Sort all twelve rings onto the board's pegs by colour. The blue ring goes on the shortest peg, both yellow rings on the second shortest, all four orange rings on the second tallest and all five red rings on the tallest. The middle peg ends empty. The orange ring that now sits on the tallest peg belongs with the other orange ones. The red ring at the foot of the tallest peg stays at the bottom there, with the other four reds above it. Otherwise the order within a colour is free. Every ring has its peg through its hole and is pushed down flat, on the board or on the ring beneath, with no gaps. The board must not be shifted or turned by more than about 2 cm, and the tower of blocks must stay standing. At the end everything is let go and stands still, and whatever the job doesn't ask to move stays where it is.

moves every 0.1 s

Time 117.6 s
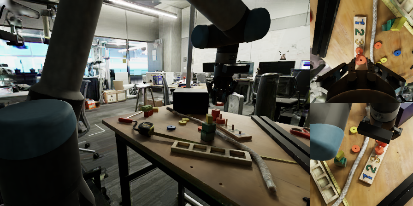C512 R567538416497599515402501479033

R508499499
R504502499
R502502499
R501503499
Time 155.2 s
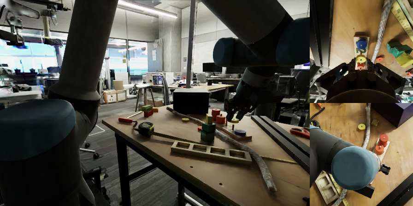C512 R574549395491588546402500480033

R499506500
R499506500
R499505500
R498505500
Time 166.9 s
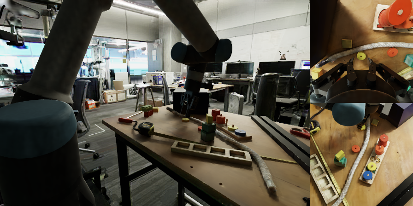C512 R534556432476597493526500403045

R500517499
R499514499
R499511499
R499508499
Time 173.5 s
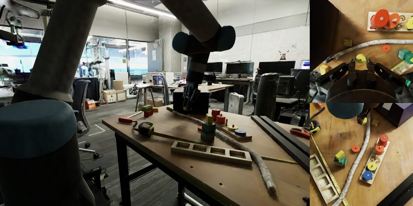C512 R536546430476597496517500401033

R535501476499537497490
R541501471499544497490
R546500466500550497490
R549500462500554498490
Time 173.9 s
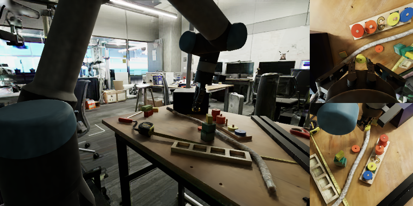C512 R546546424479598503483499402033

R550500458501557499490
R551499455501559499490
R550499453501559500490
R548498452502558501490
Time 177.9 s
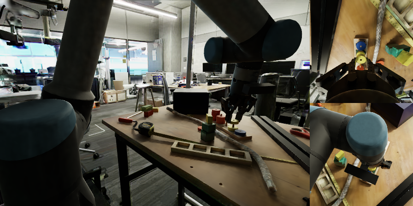C512 R573551395496597524402501480033

R500506500
R500505500
R500505500
R500505500
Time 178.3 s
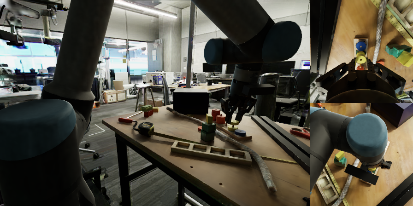C512 R573551395496597524402501480033

R500505500
R500504500
R500504500
R500504501
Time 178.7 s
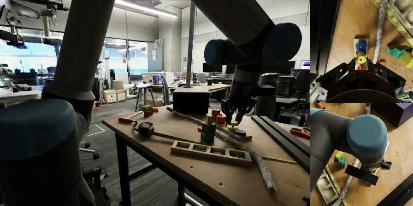C512 R573552395496597524402501479033

R500503501
R500503501
R500503501
R500503500
R500503500
R500503500
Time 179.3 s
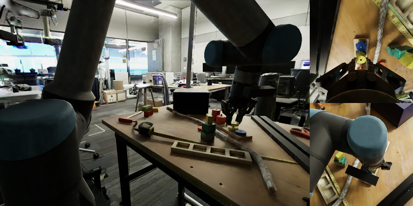C512 R573553395496597524402501479033

R500503500
R500502501
hold
hold
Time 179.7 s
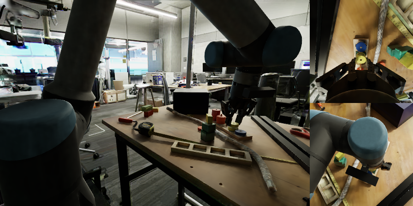C512 R573554395495597524402500479033

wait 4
R500500500
R500501500
R500502500
R500503500
R499504500
R499504500
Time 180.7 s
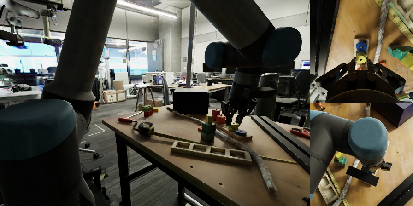C512 R574554396496597524402501479033

R499503500500500501514
R498503500500500501512
R498502500500500501512
R499502500500500501512
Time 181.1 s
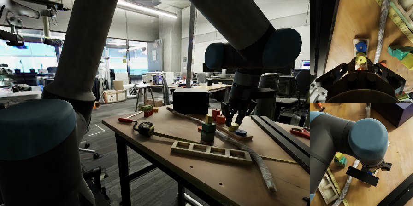C512 R574555396495597524402500479039

R499501500500500500512
hold
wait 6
R500493500
R500487500
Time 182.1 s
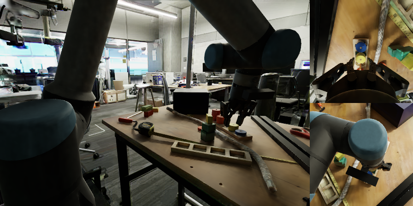C512 R573555396495597524402500479045

R500481500
R501477500
R501475500
R501474500
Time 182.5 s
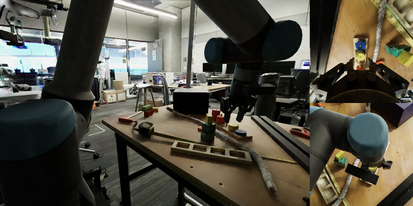C512 R573550396495597524402500479045

R501477500
R501482500
R502488500
R502492500
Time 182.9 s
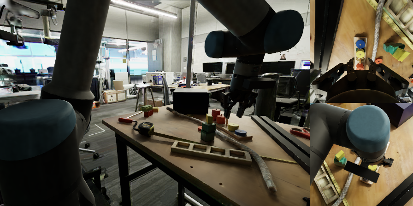C512 R573546396495597524402500479045

R502495500
R502496500
R501496500
R501497500
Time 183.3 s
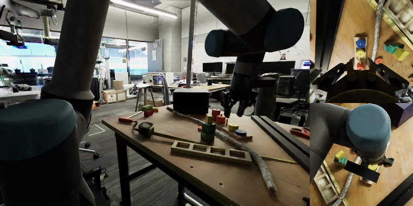C512 R573546396495597524402500479045

R501498500
hold
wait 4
R496501501499497499500
R484503506495488496500
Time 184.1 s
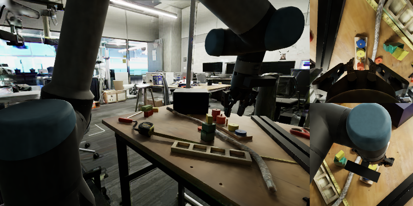C512 R573545396495597524402501479045

R468506512490475492500
R451507518484462488500
R438508521480451485500
R431506520476444483500
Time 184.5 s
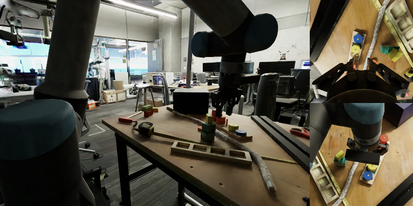C512 R563546400499599512412505453045

R431503518476443483500
R438500514477447484500
R452499510482458488500
R467499506488472492500
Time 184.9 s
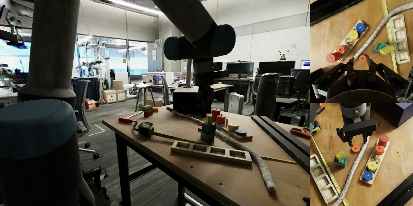C512 R549547403511599495441503419045

R480500503493483496500
R489501501496492498500
R494501500498496499500
R497501500
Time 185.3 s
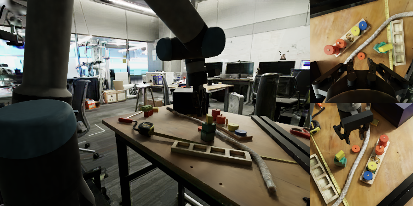C512 R545546404514599492450500414045

R498501499
R498501500
R499501500
hold
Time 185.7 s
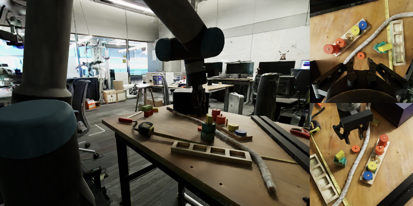C512 R545547404515599492451500413045

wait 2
R500504499500495500500
R500508499500489500500
R500511499500484500500
R500514499500481500500
R500515499500479500500
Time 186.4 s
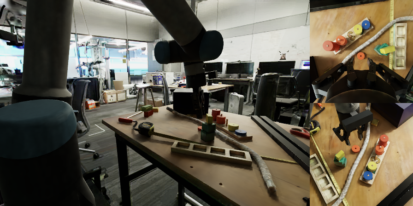C512 R545548404516599493461500408045

R500516499500479501500
R500519499500484501500
R500522499500489501500
R500524499500494501500
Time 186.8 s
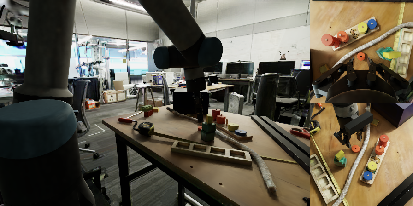C512 R545552404516599496475500403045

R500526499500497500500
R500522499
R500519499
R500516499
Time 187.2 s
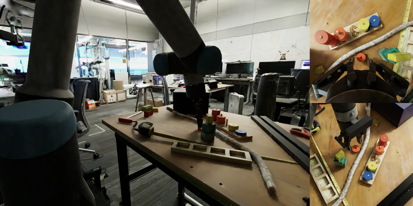C512 R545557404517598496476500403045

R500513499
R500511499
R501509499
R501507499
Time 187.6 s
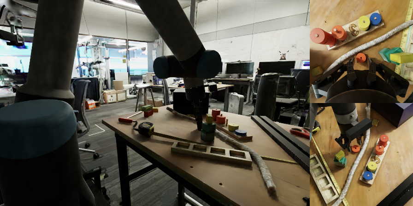C512 R545560404517598496476500403045

R501505499
R500504499
R500503499
R500503500
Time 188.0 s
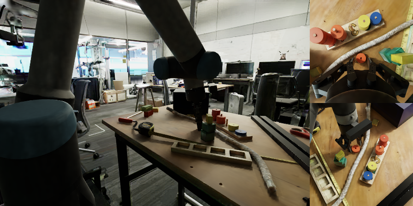C512 R545561404517599496476500403045

hold
hold
hold
hold
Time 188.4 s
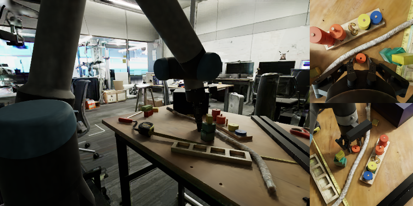C512 R545561404516599496476500403045

R501499500500500500460
R501499500500500500460
R501499500500500500460
hold
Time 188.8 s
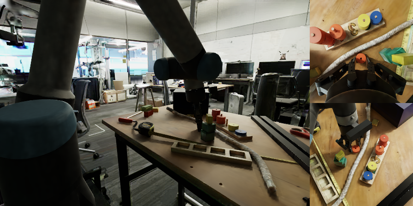C512 R545561403516599496476500403034

R500499500500500500466
R500498500500500500467
R500498500500500500467
R500498500500500500467
R500498500
R500498500
R500498500
hold
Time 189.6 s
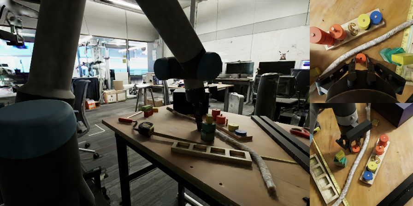C512 R545561403516599496476500403033

R500496500
R500494501
R500489501
R500484501
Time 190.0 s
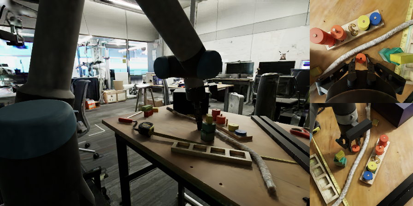C512 R545559403516599496476500403033

R500480500
R500477500
R500482500
R500481500
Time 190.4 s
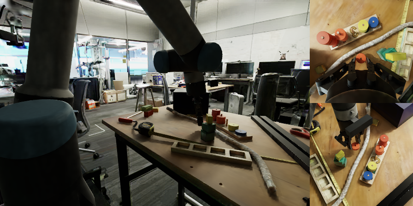C512 R545555403516599496476500403033

R500481500
R500479500
R500477501
R500482501
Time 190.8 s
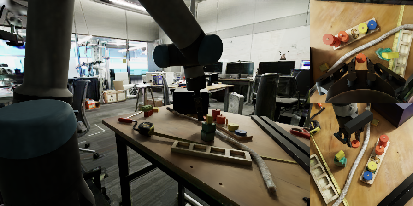C512 R545550403516599496476500403033

R500487501
R500493500
R500496500
hold
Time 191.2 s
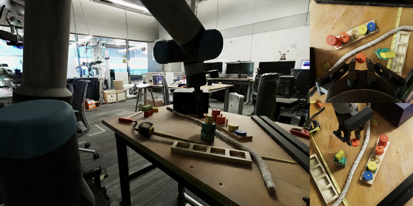C512 R545547403516599496476500403033

hold
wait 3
R501500501500501500490
R504500503500504501490
R508499505501509501490
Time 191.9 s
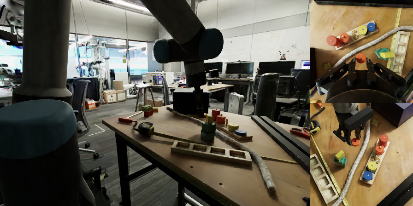C512 R545547404516599496475500403033

R513498508501515501490
R518497510501522502490
R523496513501528502490
R526495515501533502490
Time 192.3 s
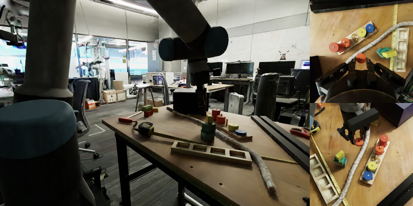C512 R549545406515599495460501408033

R529494516500537502490
R531494517500540502490
R532494517499542501490
R532495518499543501490
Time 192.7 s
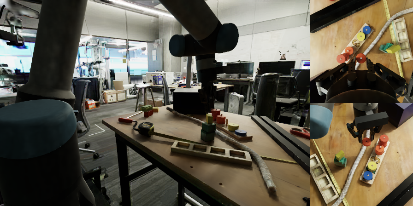C512 R556543410511599491433501426033

R531495517499543500490
R530496516498541500490
R527496515498539500490
R524497514498535500490
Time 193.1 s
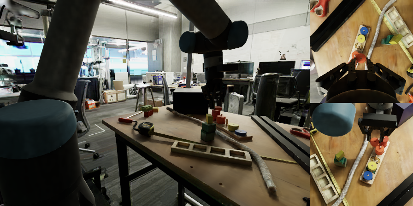C512 R564542414507599487411500454033

R521498512498531500490
R516499509498525499490
R512500507498519500490
R507501504499512500490
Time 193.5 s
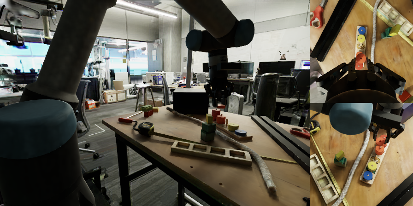C512 R568541417504599485403500475033

R504502502499507500490
R502503501499503500490
R501503500
R500503500
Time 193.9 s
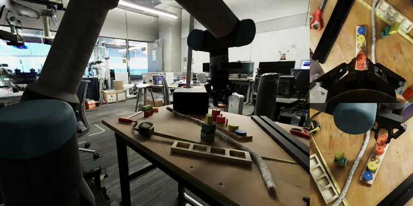C512 R569541417504599484402500479033

R500503500
R499502500
hold
hold
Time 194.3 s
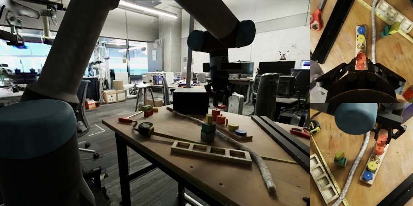C512 R569541417504599483402500479033

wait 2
R500503499
R500505498
R500508498
R500509498
R500510498
R501510498
